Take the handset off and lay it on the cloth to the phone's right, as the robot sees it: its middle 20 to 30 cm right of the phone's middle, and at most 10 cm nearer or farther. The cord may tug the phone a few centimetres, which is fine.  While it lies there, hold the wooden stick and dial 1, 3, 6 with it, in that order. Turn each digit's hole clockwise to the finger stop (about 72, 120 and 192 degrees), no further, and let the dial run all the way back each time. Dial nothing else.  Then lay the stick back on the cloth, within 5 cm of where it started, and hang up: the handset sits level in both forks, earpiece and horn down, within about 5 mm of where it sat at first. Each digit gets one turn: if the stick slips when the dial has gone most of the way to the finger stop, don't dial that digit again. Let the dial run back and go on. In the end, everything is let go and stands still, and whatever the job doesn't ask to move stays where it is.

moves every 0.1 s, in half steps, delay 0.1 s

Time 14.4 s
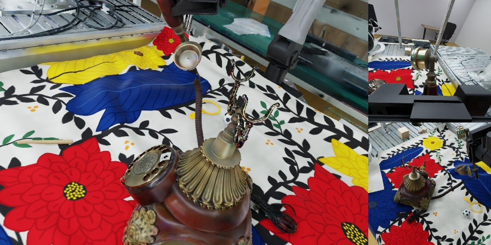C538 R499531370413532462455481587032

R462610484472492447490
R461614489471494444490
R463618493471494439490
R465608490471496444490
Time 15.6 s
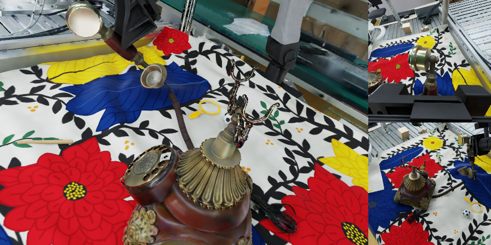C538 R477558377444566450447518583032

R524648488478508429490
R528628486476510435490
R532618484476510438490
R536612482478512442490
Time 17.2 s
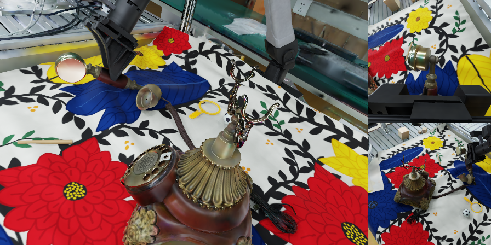C538 R473577378464578450452531582032

R545586479479516455490
R544580480481516459490
R543574482484514461490
R543566482488512466490
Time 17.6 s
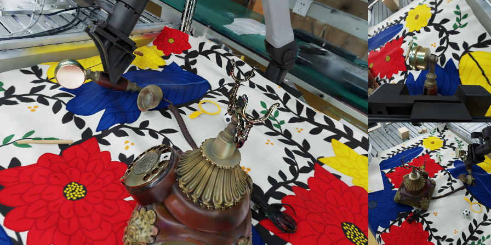C538 R474580377467578446456537581032

R538554486491510471490
R532536494495508479490
R518520499499506487490
R509508502502504494490
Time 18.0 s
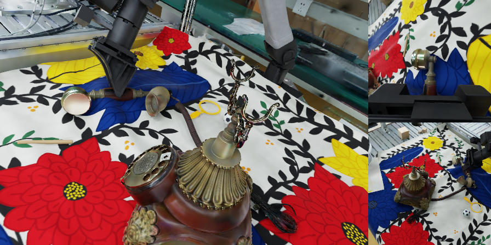C538 R477587376474578444463546581031

R508508503504504495490
R508506503504504495490
R508506503
R508506503
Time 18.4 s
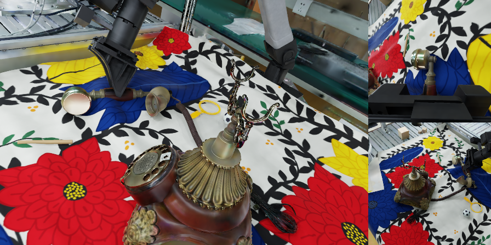C538 R478587376474578443464546581031

R508506503
R508506503
R506506505
R506506505
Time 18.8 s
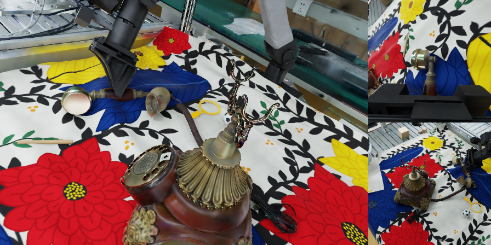C538 R478587376474578443465547581031

R505506504
R506506502
R506504502
R506506502
R506504502
R505504504
R505504504
R503504502
R503504502
R503504502
R503504502
R503504502
R503504502
R503504502
R503504502
R503504502
R503504502503498500532
R503504502503498500532
R503504502501498498530
R485490497497498508510
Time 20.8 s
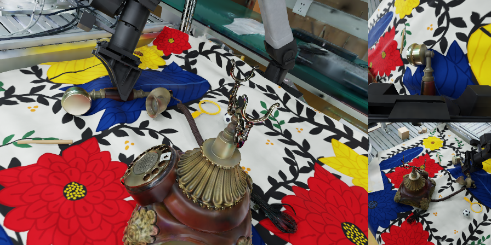C538 R481589376477580445467547582058

R482496504500498507500
R482496504500498507500
R482496504498498506500
R485480511497498508500
R488462516497498508500
R492442521497498508500
R495420526497500508500
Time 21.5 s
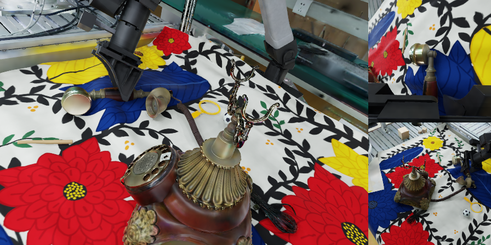C538 R481588376477580445467547582062

R496394532497500508500
R493370530496502512500
R478372513493500520500
R464380501490498527500
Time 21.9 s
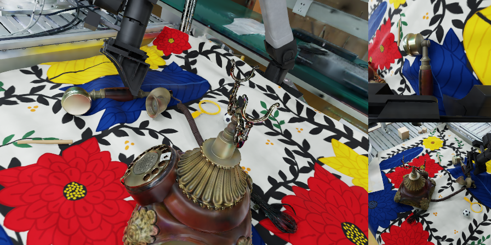C538 R486586381484584448472547584062

R459398495489498529500
R460414493490498527500
R460418493490498527500
R456418492489500529500
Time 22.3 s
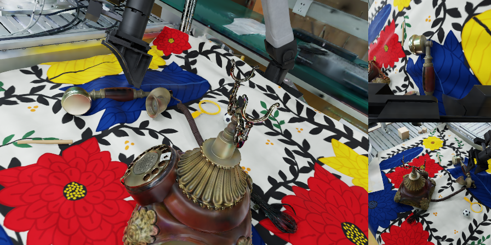C538 R486582382484584448471546584062

R459422492489500529500
R466436492491500523500
R475460489493498517500
R485488489494498508500
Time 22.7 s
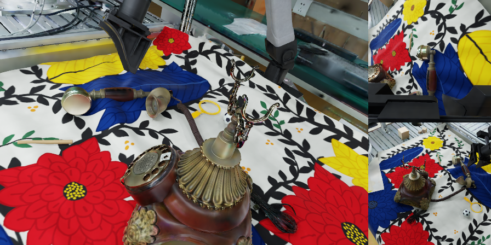C538 R482573382476581446467545583062

R496506492
R504512495
R504512498
R506514499
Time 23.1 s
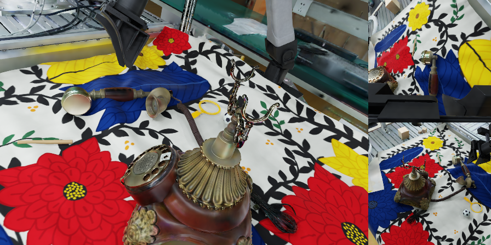C538 R480570381473578444465546582062

R506514499
R504514501
R506514502
R506514502
R506514502
R506514502
R495514474506504505474
R482514447512508514474
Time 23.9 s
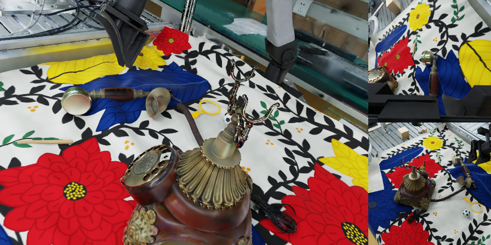C538 R480570381473578444465546581056

R467512426516514522486
R461508412519516529508
R454506414520522530500
R443504426521526533500
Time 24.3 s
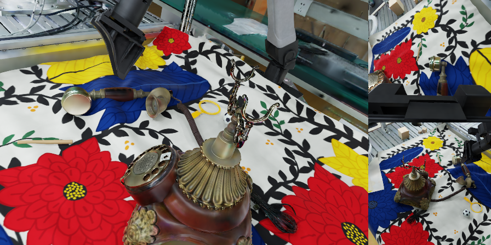C538 R479572368466578448461538584037

R435500430521528533500
R427488427520530537500
R427476424518528540500
R430474424516528542500
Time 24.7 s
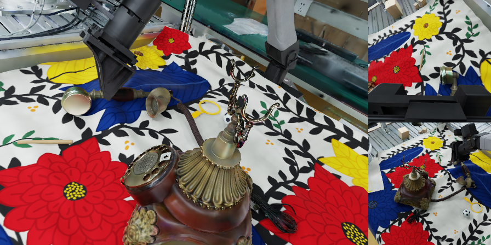C538 R474575355453578459462525589037

R434478424518528540500
R436482431517528537500
R439502445515526531500
R442516457513524527500
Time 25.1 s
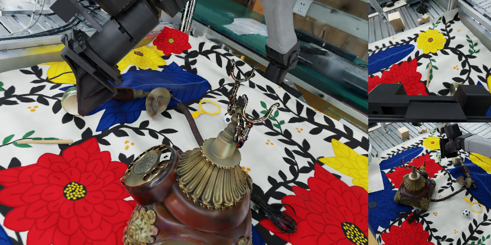C538 R467575341438572468465511593037

R444538479509520519500
R450546491505516514500
R461530499502512511500
R465518494500510510500
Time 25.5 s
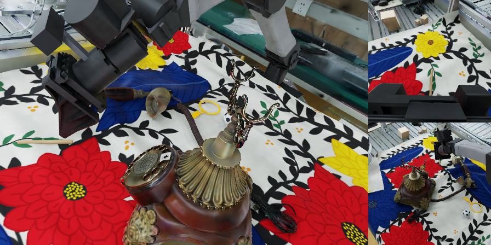C538 R462584337433570475469504595037

R462504492498510513500
R459500492496508512500
R464502496497508510500
R468504499498508509500
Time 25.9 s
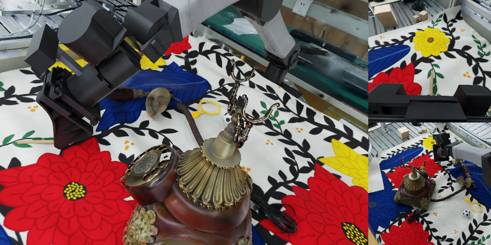C538 R459589335432569475469504595037

R470502500498508509500
R472500504498508509500
R472500504498508509500
R474508505500508507500
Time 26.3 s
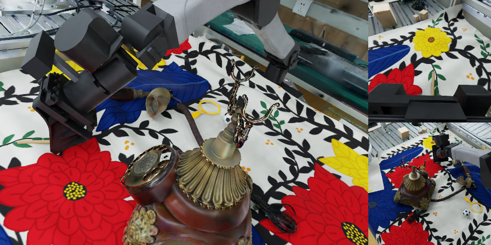C538 R458591335432569475469504595037

R475510507500508507500
R477510508501508506500
R480510510502508504500
R483510513502508504500
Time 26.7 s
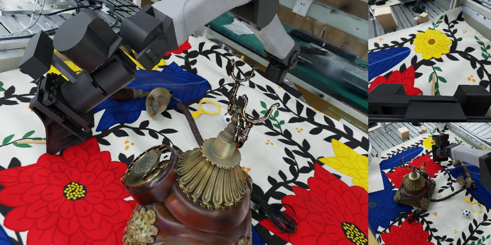C538 R457591334430567474470505595037

R485510514503508502500
R486510512503508502500
R488510513503506502500
R493510512503506500500
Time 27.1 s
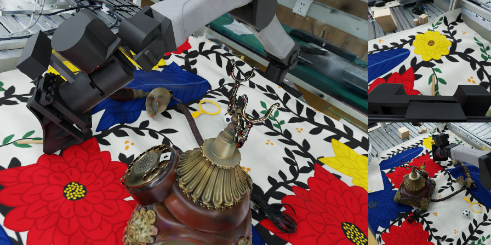C538 R456591334429566475470505595037

R495510514
R496510512
R497510510
R498510509
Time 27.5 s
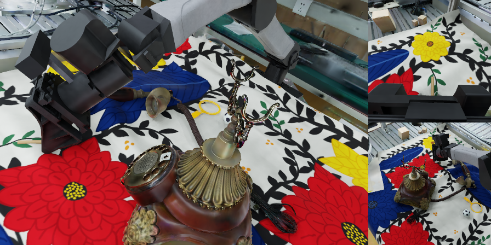C538 R455591334428566476471504596037

R501510508
R502510507
R505510506
R505510506
R504510505
R504510505
R504508505
R504508505
R505510506
R504508505
R504508505502500497463
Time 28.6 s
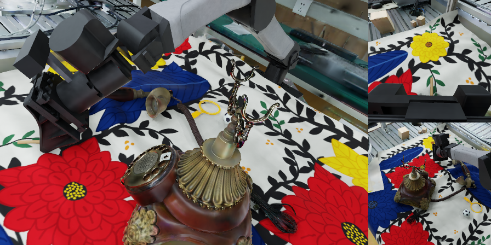C538 R454591334428565476473504596037

R504508505502500497463
R508508496500496497477
R514508481498494499495
R514508481498492499495
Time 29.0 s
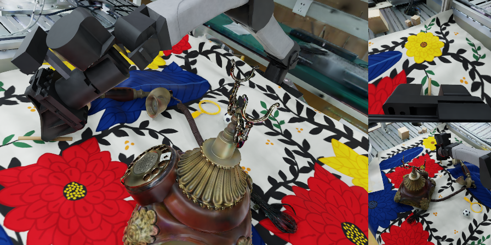C538 R453591338428566480476503597005

R514508481498492499495
R518480479497492500495
R521454475497492500495
R537440480496494492495
R553428485495494484495
R582428496494496468495
R606428504495496456495
R618426508493496448495
R621424507490496446495
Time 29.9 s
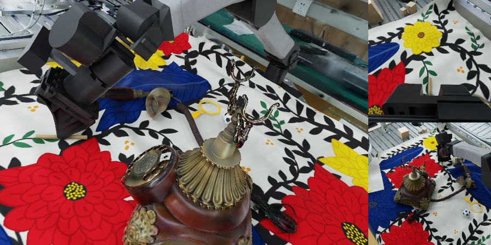C538 R461591341438576483478504598005

R593424499490496460494
R594422500487496461494
R597418499486498458494
R582418493486496468494
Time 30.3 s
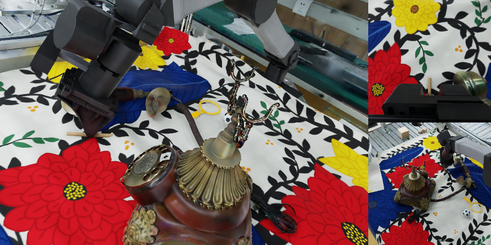C538 R472592345457589485482508598005

R579420491485498469494
R573424489483498473495
R556422481481498481495
R539436477483496490495
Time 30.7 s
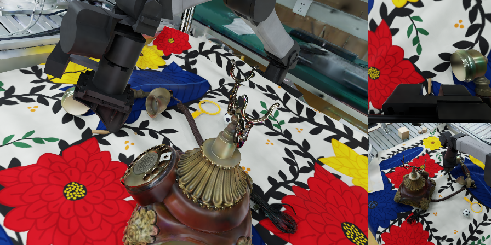C538 R483592349475596487486510599005

R526450472484496498495
R517460470485496504495
R514468468485494504495
R509470467485494507495
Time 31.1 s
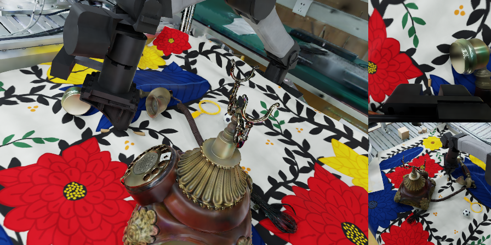C538 R486593350480597486488512599005

R508476466485494507495
R508482466485494507495
R508488466486494505495
R508494466486494505495
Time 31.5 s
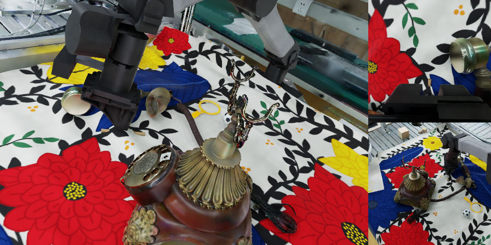C538 R486593350479597485488513599005

R508500466488494506495
R506504465489494505495
R506504465489494505495
R506504465489494505495
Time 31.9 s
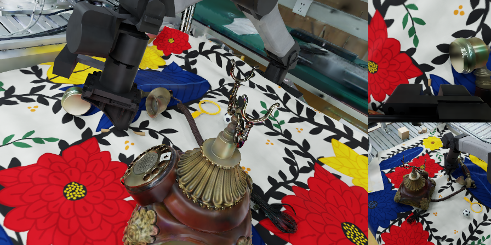C538 R486593350479597484488513598005

R506504465489494505495
R508504466489494505495
R506504465489494505495
R506504465489494505495
R508504466489494505495
R506504465489494505495
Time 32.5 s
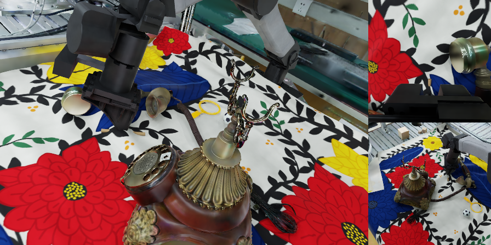C538 R486593350479596484488513598005

R508504466490494503495
R508504466490494503495
R508504466490494503495
R506504465490494503495
R506504465490494503495
R504504471490494503495
R502504470490494503495
R504504471490494503495
R502502470490494503495
R502504470490494503495
R504504471490494503495
R502504470490494503495
R502504470490494503495
R504504471490494503495
R504502471490494503495
R501504486490494503514
R498506499490494503506
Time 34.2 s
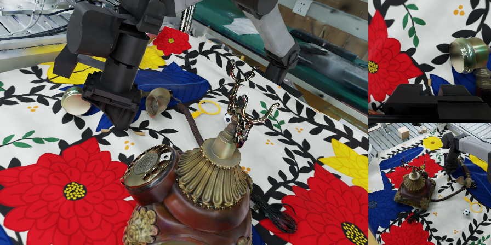C538 R486593350479596484488514598005

R501506496490494503505
R502508501496494502494
R503506492496494502493
R505508494499494504490
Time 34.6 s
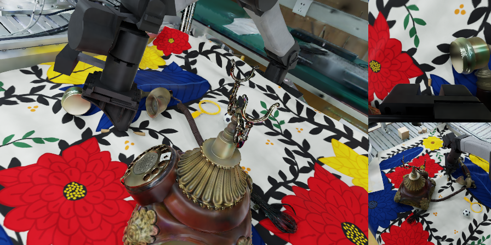C538 R486593350479596480488518598007

R504508491499494504495
R504508491499494504495
R503508492500494503495
R504478491
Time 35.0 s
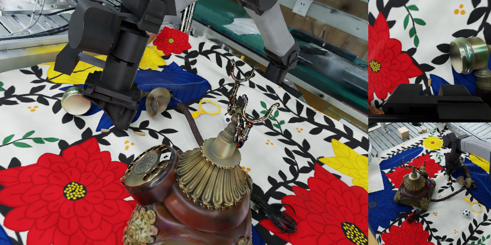C538 R486593350479596479488518598005

R504450491500498503495
R508428489495498504495
R512404484491498506495
R515390469476498512495
R519374454464498518495
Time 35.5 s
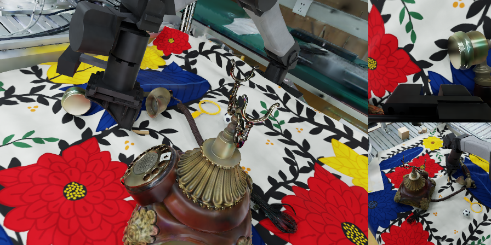C538 R488593352483597482489516598005

R525362439448496524495
R498366432450496531495
R475378429455496534495
R474380421450496535495
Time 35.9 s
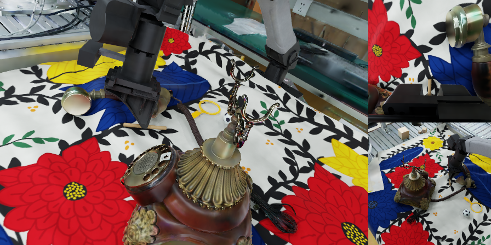C538 R496588352485596474492525597005

R496380420442496535495
R513368418435496534495
R496366420442496535495
R475368419451494536495
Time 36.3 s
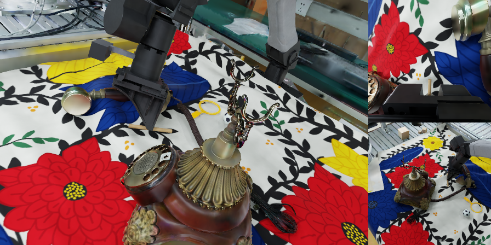C538 R500586350482591462493538592005

R480366416447494538495
R503368418441492536495
R508372429448492534495
R508360419441492536495
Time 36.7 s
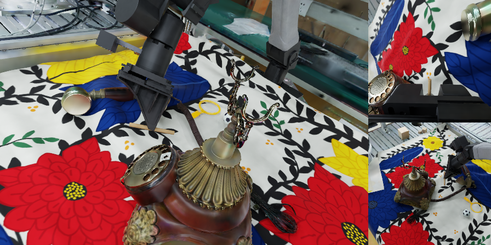C538 R501583345478583450492550586005

R491364424450494535495
R506360425442494535495
R500368433451492533495
R512362429445492534495
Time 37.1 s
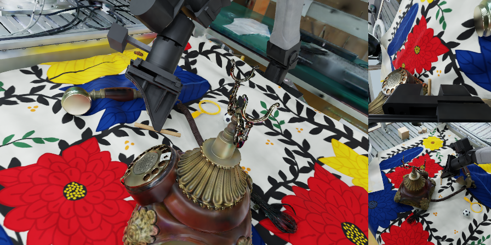C538 R503579341473574438490562578005

R503366435454492533495
R514358431445492534495
R507364440452492532495
R503372448460492530495
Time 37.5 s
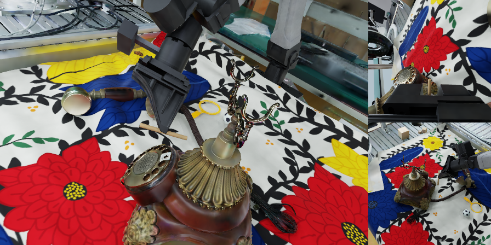C538 R505576337471565430489571570005

R496378455467492528495
R497384460472492529495
R499388464475492527495
R502392467477492525495
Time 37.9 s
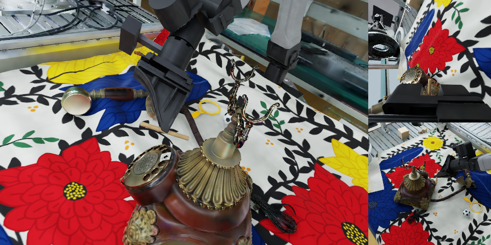C538 R505573335469560426487574566005

R501400471479494522495
R500420480484496518495
R497450490489498512495
R497478498496500505495
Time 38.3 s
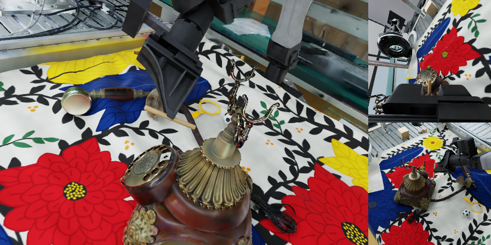C538 R506562330466550420478578558005

hold
R499506504
R499506504
R500506503
R500506503
R500506503
R500506503
R500506503
R500506503
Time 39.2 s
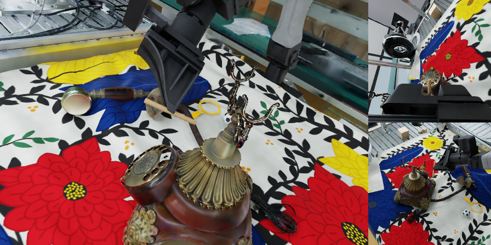C538 R505560330466548419476579557005

R500504503
hold
hold
hold
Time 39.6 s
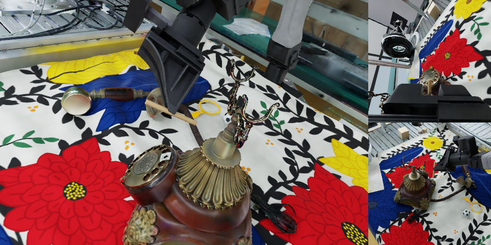C538 R506560330466549420477579557005

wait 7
R500500500
hold
hold
hold
hold
hold
hold
R485482489498504503495
R469464482494510508495
R451446469491516513495
R441436459485520517495
R440448453483524517495
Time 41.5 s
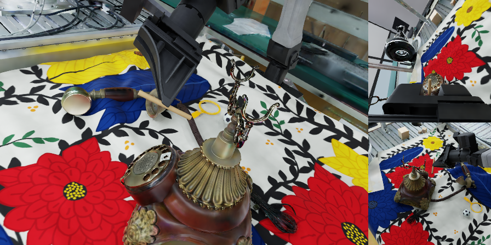C538 R502555328461545420476579556005

R438462449483526517495
R444484451481526516495
R449498455482524514495
R458506459482522511495
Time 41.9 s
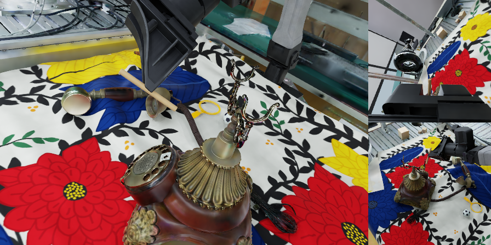C538 R495547322449535422475581553005

R463508463482520511495
R470514466482518511495
R476518468481518509495
R485528474482516507495
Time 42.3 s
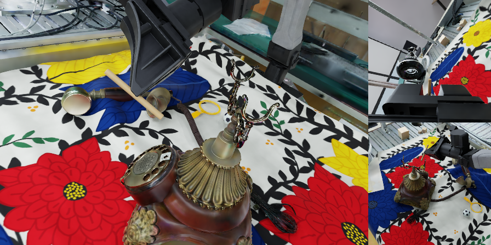C538 R491545317440526424474584549005

R491538478484516505495
R496550482485514504495
R499552484486514505495
R499560484492510501495
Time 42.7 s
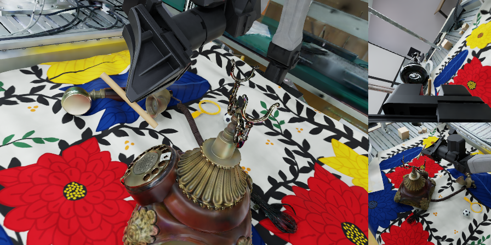C538 R491546314434517427474586544005

R495560486497506498495
R494554491
R495552494
R496550492501500496495
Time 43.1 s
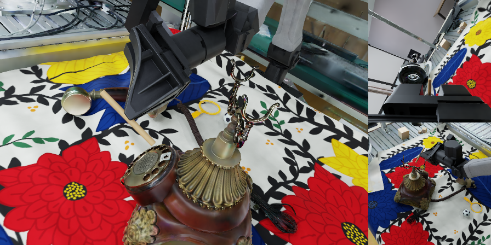C538 R491551312432516428475587543005

R497550490
R500548490
R500544490502498497495
R499540487
